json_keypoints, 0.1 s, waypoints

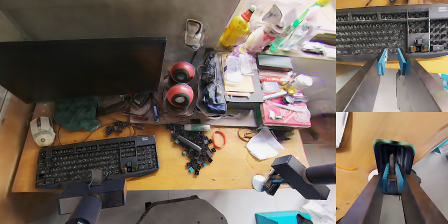R 309 -338 12, -8 9 -99, -79 -61 1, 12. L 402 318 71, 39 0 -92, 0 -100 0, 20. Camera 386 182 735, 32 -15 -93, -12 -99 12
{"right": {"points": [317.8, -349.1, 131.5, 321.5, -328.5, 12.3, 296.0, -348.3, 12.4]}, "left": {"points": [355.1, 318.7, 181.9, 401.6, 298.3, 71.4, 401.7, 338.2, 71.2]}}

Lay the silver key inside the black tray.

{"right": {"points": [317.9, -349.0, 145.8, 321.6, -328.6, 26.5, 295.9, -348.6, 26.8]}, "left": {"points": [355.0, 317.9, 181.6, 401.2, 297.6, 70.9, 401.5, 337.3, 70.9]}}
